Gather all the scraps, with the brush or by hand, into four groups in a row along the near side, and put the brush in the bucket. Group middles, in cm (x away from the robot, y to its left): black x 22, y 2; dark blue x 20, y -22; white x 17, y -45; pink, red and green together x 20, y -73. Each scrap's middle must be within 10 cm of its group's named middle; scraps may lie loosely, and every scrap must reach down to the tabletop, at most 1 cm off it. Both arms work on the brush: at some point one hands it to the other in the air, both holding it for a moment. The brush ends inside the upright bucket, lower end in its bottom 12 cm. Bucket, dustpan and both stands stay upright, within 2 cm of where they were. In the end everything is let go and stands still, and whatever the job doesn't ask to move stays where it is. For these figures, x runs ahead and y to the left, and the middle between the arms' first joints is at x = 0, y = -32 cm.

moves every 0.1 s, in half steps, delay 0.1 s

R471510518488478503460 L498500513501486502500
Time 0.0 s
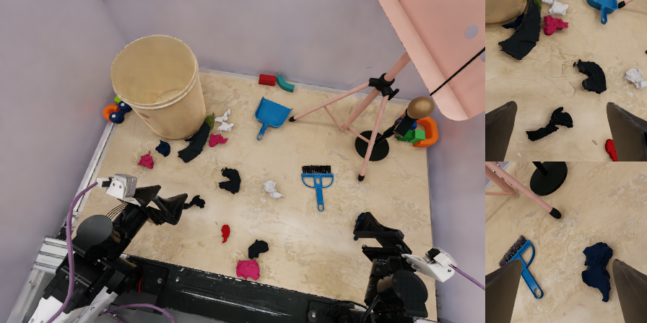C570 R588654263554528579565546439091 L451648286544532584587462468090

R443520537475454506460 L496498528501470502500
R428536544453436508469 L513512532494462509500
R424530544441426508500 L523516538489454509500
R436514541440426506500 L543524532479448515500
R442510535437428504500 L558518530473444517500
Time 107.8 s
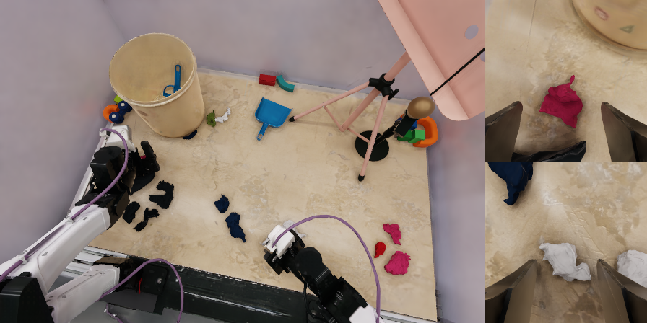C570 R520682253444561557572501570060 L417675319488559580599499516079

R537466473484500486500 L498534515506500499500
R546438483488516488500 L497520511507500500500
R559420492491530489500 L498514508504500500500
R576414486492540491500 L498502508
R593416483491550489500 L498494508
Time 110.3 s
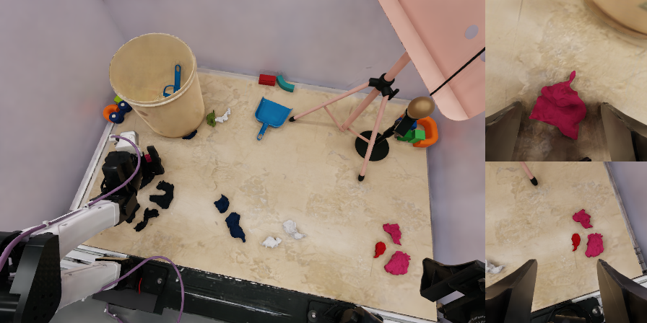C570 R590611242541557571586501450060 L418682319488559580599498515079

R491490496500494500500
R493494497
hold
hold
hold
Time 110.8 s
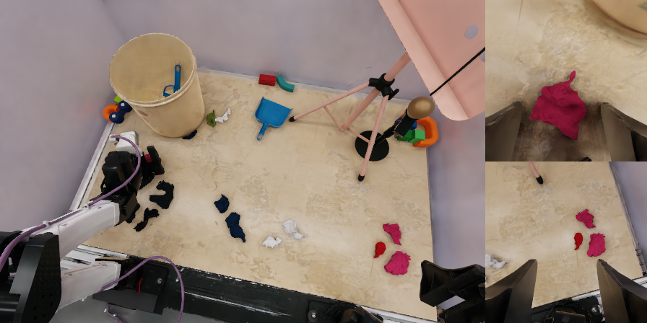C570 R588610242538557573588501453060 L418682319488559580599499515079

hold
hold
hold
L500500500500500500460
L500500500500500500460
L500500500500500500460
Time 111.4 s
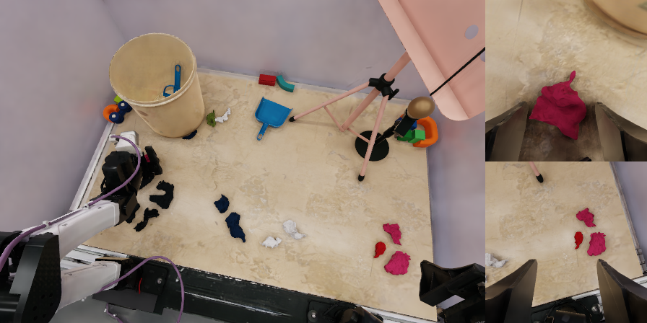C570 R588610242538557573588501453060 L418682319488559580599499515057

L500500500500500500460
L500500500500500500460
L500500500500500500460
L502498485491496501490
L503496467482496502490
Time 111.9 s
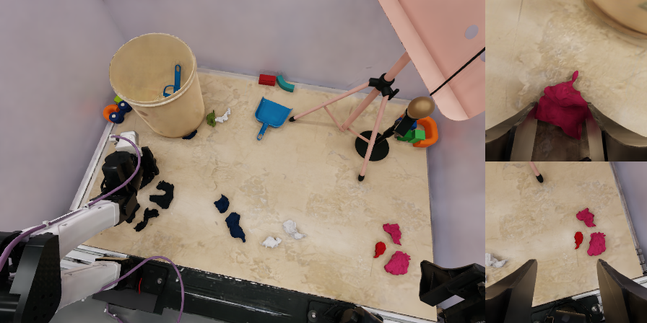C570 R588610242538557573588501453060 L418682319488559580599499515046

L516466462483496503490
L532438464486496504490
L575414477500502500490
L607404486512504497490
L633438472510512496490
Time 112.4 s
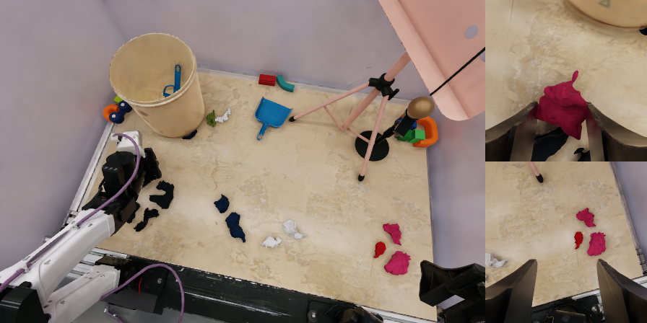C570 R588610242538557573588501453060 L426671314492560580600500510046

L643470462506516499490
L646490455502520499490
L649490456504524500490
L655488459505528497490
L659486461505532497490
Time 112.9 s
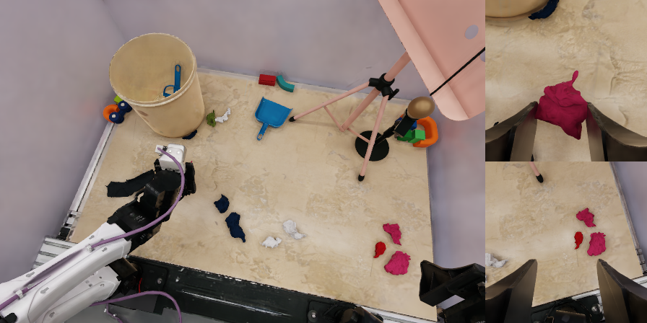C570 R588610242538557573588501453060 L459667303514557581599500484046

L666482464509532495490
L670476467511532491490
L675474464511534491490
L676476462510538489490
L677478460508540490490
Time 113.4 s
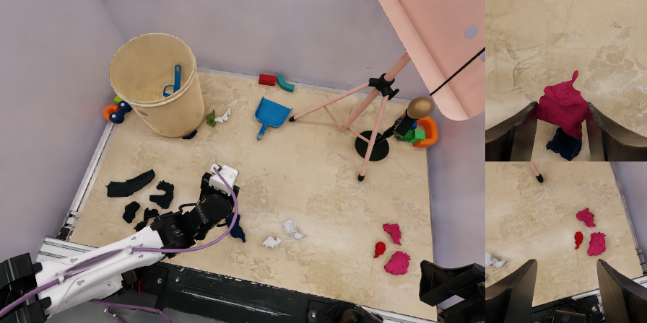C570 R588610242538557573588501453060 L491667291537556574589501454046

L678482457507544493490
L680486449506548494490
L680488446506550494490
L681488443504550495490
L682488440504550495490
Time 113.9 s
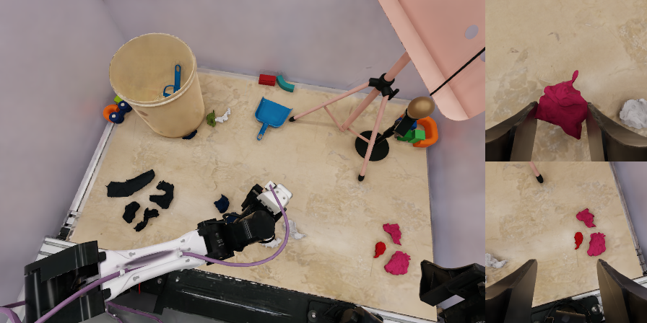C570 R588610242538557573588501453060 L522667280559554561572500430046

L681492439504548495490
L674500436503548498490
L667508435501544502490
L661514434500542504490
L660514435499540505490
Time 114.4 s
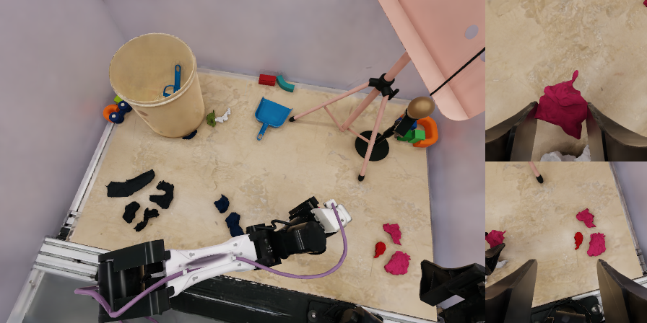C570 R588610242538557573588501453060 L556665270576549543549499413046

L654516434499538505490
L642522441499532503490
L627530448502526499490
L597556459501518502490
L573574467500514504490
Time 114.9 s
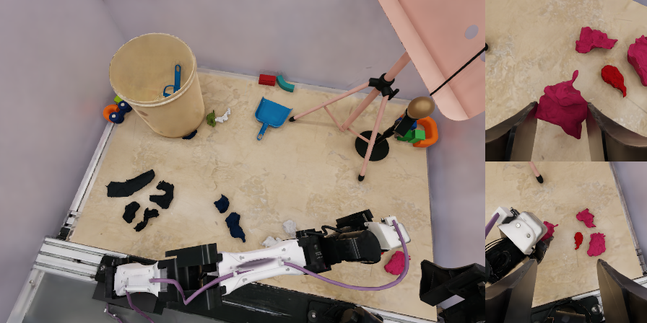C570 R588610242538557573588501453060 L588666259585545527530499405046

L548582475499508505490
L535578481499506505490
L523558484
L517538485
L513518487
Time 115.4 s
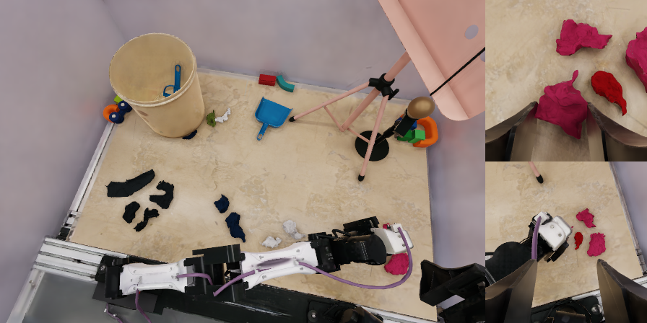C570 R588610242538557573588501453060 L593679258584548524528499404046

L513506487
L513506487
L513506487
L514504489
L514504489
L510506489
L505506492
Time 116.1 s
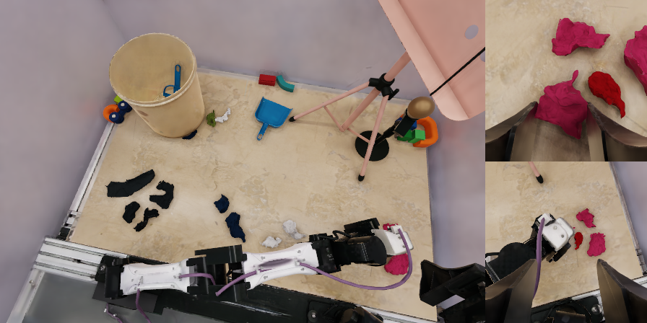C570 R588610242538557573588501453060 L594680256585547523527499404046

L502502496
hold
L502496503
L502496503
L500496504
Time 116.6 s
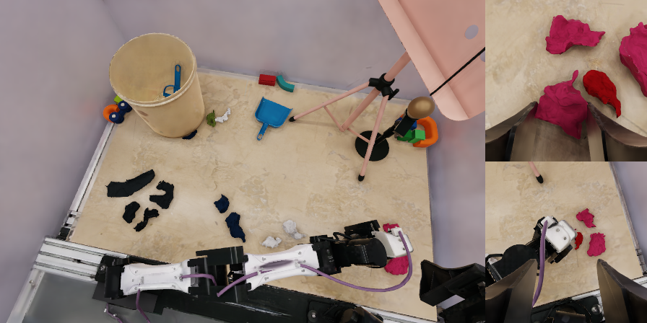C570 R588610242538557573588501453060 L594681255585547523526499404046

hold
hold
hold
L499500503501498502521
L498500504501498502521
L491488505500498504520
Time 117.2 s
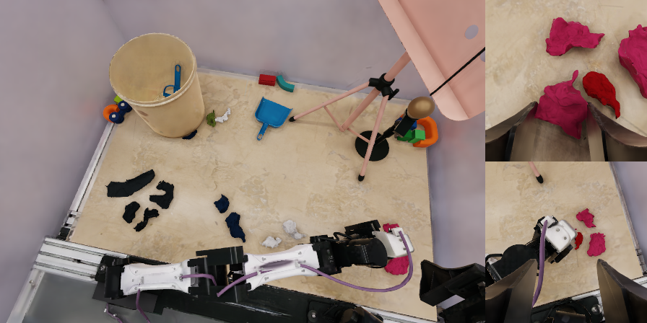C570 R588610242538557573588501453060 L595680255585547523526499404055

L485476507500498507500
L466438525501490506500
L451396546505482504500
L411380578509466504500
L377376610515450505500
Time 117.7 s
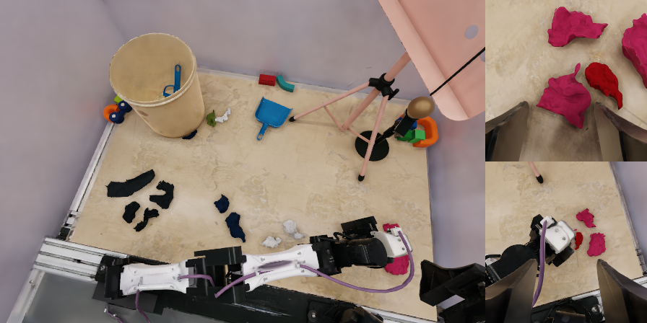C570 R588610242538557573588501453060 L591679256583551524528500404066

L347408633519438507500
L337442644521430511500
L328476636519426516500
L325490628517424520500
L323484620520422521500
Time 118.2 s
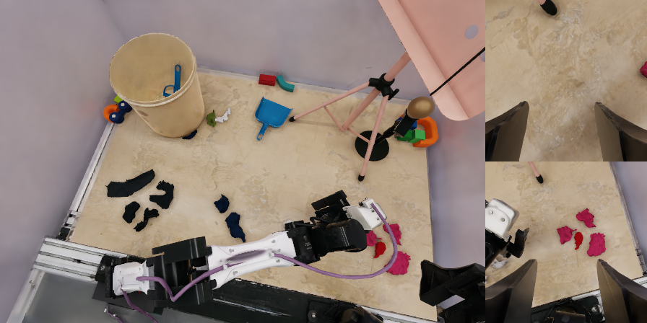C570 R588610242538557573588501453060 L566669277565554554556514418066

L319476618520420521500
L312472615521418522500
L307474611522418524500
L305478607523418526500
L303480604522418529500
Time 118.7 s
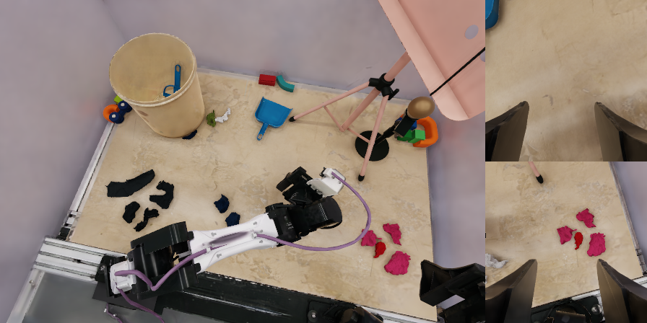C570 R588610242538557573588501453060 L540669299529552580581530450066

L306478600522420529500
L306478597523422530500
L314476598522426529500
L322476597522430529500
L331482599521434527500
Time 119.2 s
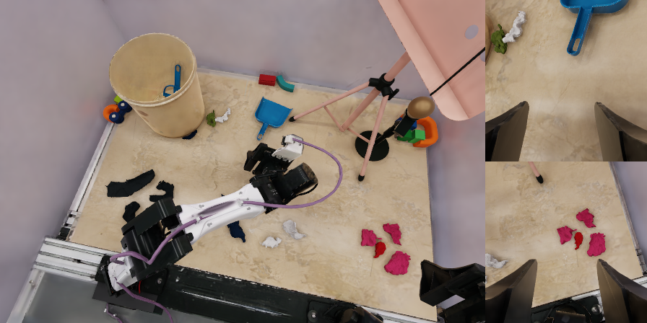C570 R588610242538557573588501453060 L508667323482544588589545496066

L334494597519438528500
L338506592517444527500
L343512589515448524500
L370514568511460522500
L396512549509468518500
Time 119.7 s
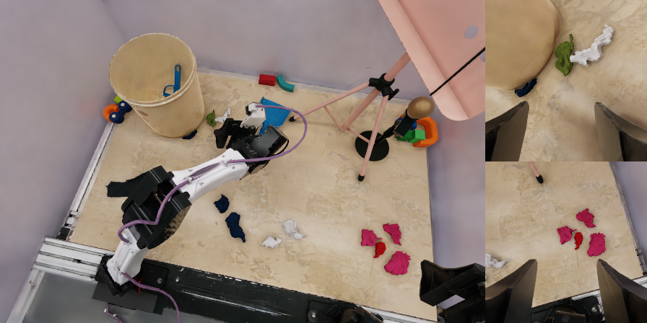C570 R588610242538557573588501453060 L483670343453535581582552525066

L438500521507480515500
L465492505504488514500
L484486493504494514500
L487484494503494512500
L486486492503494512500
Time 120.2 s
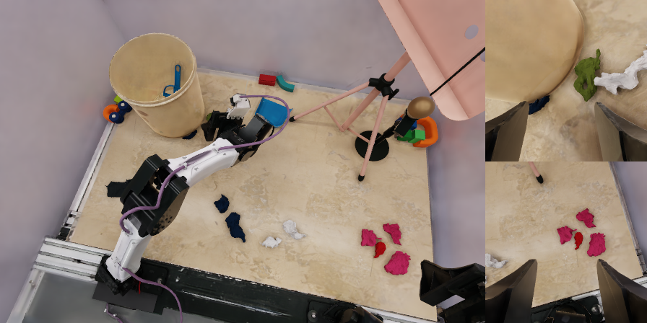C570 R588610242538557573588501453060 L474673349445533577578553533066

L485488491503494512500
L485492491501494513500
L488496491499496510500
L492500491498498508500
L496502493
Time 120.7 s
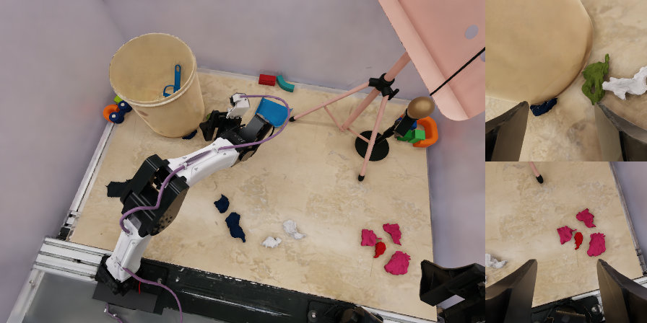C570 R588610242538557573588501453060 L472671348442529576575555537066

L500504496
L501504497
L499506498
L499506498
L499506498
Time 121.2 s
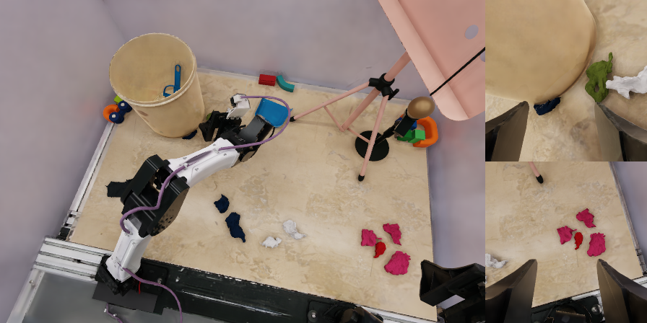C570 R588610242538557573588501453060 L472671348441528576574556537066

L499506498
L499504498
L499504498
L499504498
L500504500
L500504500
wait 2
L507500503503506493460
L513496506505510490460
L515492505506512487460
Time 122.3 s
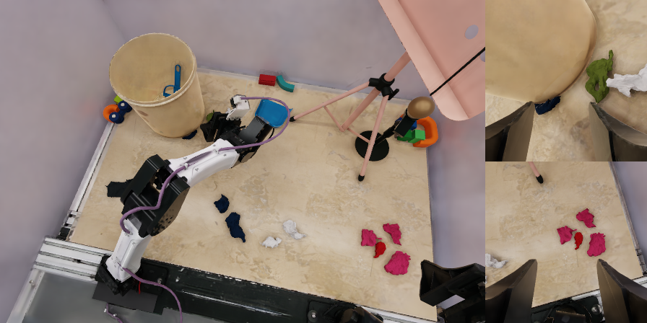C570 R588610242538557573588501453060 L471673347441528576573558536041

L520474509510514482473
L522458510513516478478
L522448510514518477493
L526442512517520473500
L528442511517520473500
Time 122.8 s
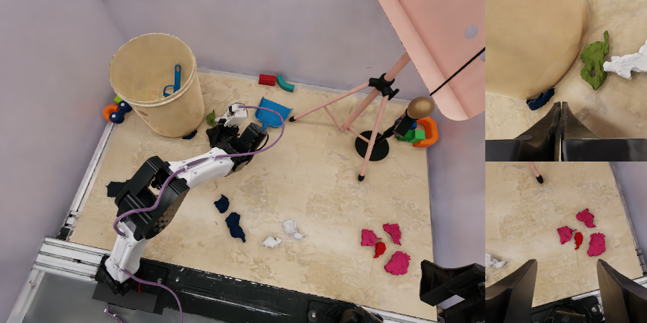C570 R588610242538557573588501453060 L470677345447530579577557530000

L527448509517522473500
L526450508515522474500
L527452507515524474500
L529448508516524472500
L519452500513522476500
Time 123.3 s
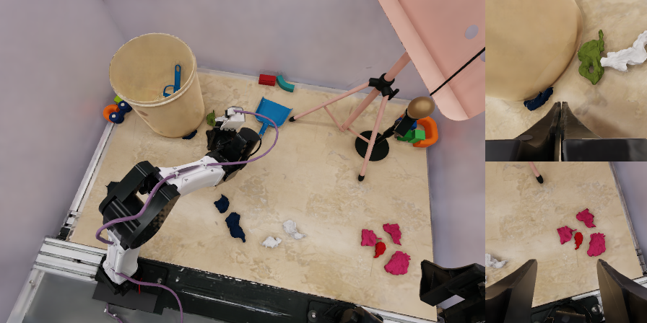C570 R588610242538557573588501453060 L471676343458532585584550522000

L510456494511520479500
L511456498510514482500
L516456507511510484500
L521456515511508484500
L518458515511506484500
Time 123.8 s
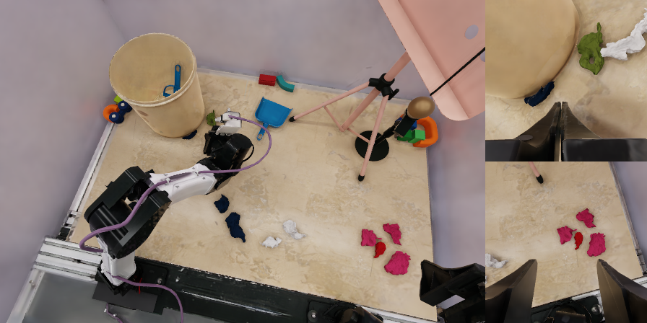C570 R588610242538557573588501453060 L470675340464533587586548517000

L516460514509506485500
L515460512509504488500
L512462512509504488500
L507474507506502491500
L503488505
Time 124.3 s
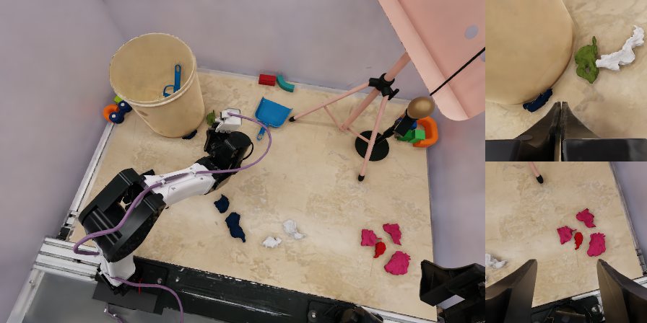C570 R588610242538557573588501453060 L472670341468532589589542517000

hold
L500506500
L499506498
L499506498
L497506499
L497504499
L497504499
L499506498
L499504498
L499504498
L497506525500502500500
L496508551502506499500
L484530566505504497500
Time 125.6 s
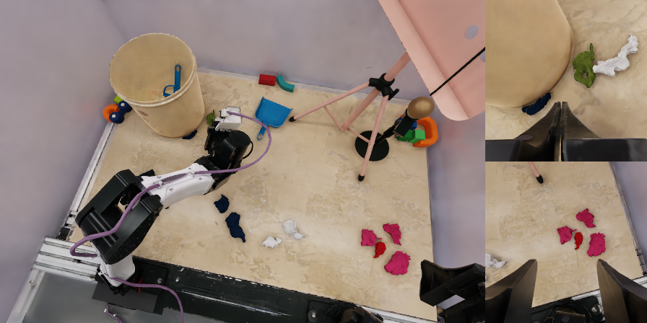C570 R588610242538557573588501453060 L472669342470531590590541516000

L469548575509500495500
L468560550505500497500
L475558527503500498500
L487542510502502499500
L488538500500502500500
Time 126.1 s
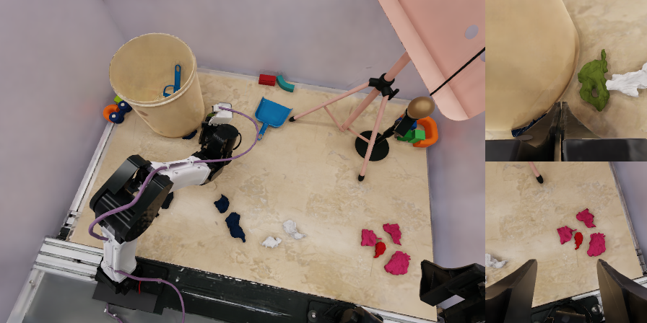C570 R588610242538557573588501453060 L466679351468531590590541518000

L493532500
L493526500
L486512497
L479504492500502500500
L467502485502502499500
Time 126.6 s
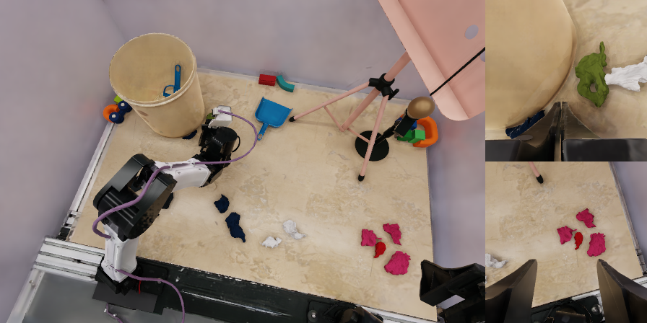C570 R588610242538557573588501453060 L465682350469531590590541517000

L462492484
L456486482
L456486482
L458488481
L460488480
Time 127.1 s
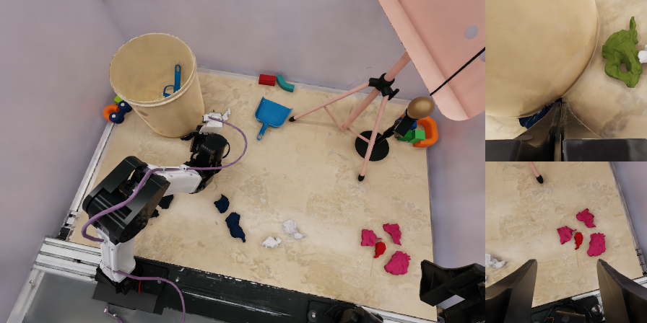C570 R588610242538557573588501453060 L458683345469532590590541516000

L460488480
L460486480
L458486481
L460488480
L460490480503502498500
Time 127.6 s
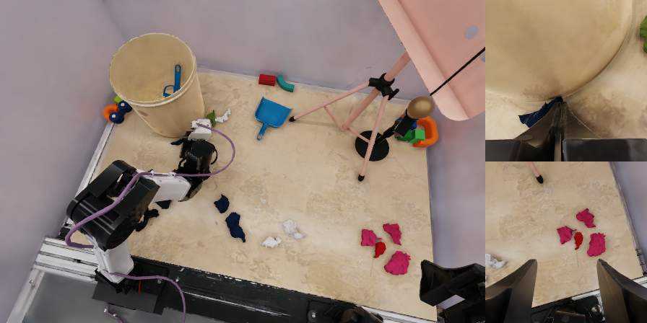C570 R588610242538557573588501453060 L449683340469532589590541516000

L459494478502502499500
L472484484498502501500
L482474490495502503500
L495456499497508499500
L501442502501514497500
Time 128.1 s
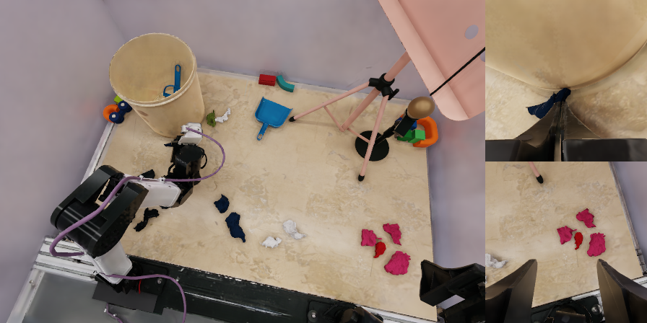C570 R588610242538557573588501453060 L444681336469533589589542516000

L507448503502530492500
L513464502502544487500
L510484496497550488500
L511488495497552488500
L516482495501552486500
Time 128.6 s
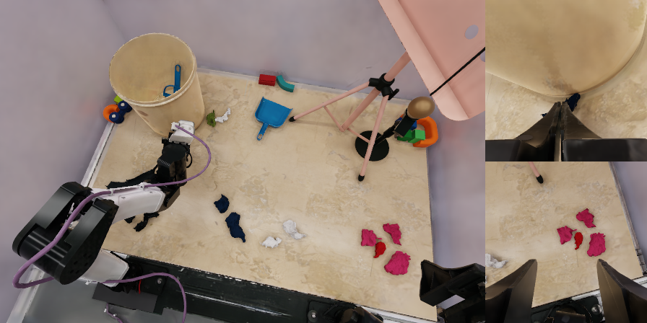C570 R588610242538557573588501453060 L442674335485535592593537501000

L518478496502552485500
L519478493502554485500
L519478493502554485500
L520482487500556484500
L523486484498558485500
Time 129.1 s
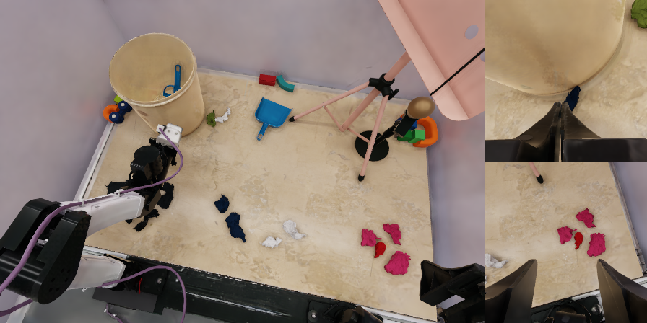C570 R588610242538557573588501453060 L440673333511538592593528477000

L523494476493562485500
L522500470491566485500
L521502461488570484500
L523502458487574482500
L520496460486576481500
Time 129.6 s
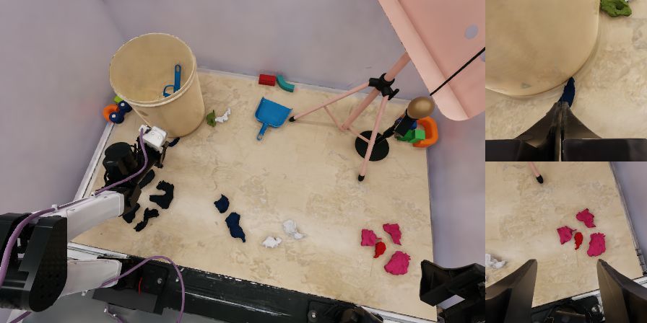C570 R588610242538557573588501453060 L437673328543541580583516447000

L514486466487576480500
L507478477491568482500
L504488476490560483500
L508500474487552487500
L508502474487546487500
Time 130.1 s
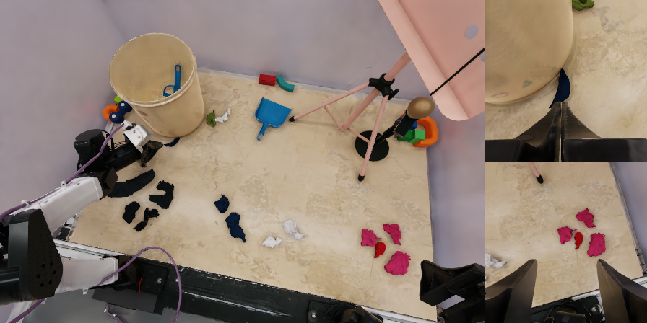C570 R588610242538557573588501453060 L433670327568541560564507423000

L507498477490538487500
L506496480492534486500
L506496480493530488500
L507494481493528488500
L507492481493524488500
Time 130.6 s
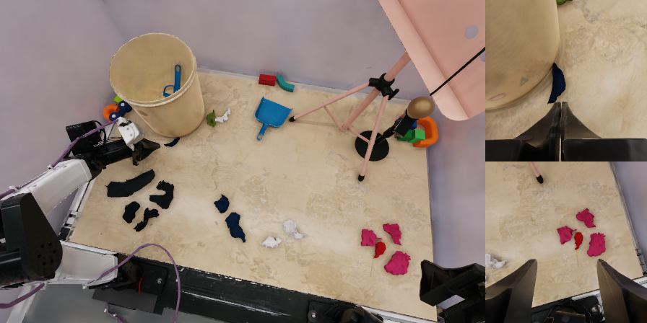C570 R588610242538557573588501453060 L431670326576543548552504415000

L508492483494522487500
L508492483493520485500
L507492484493520485500
L507490484493518485500
L507488484493518485500
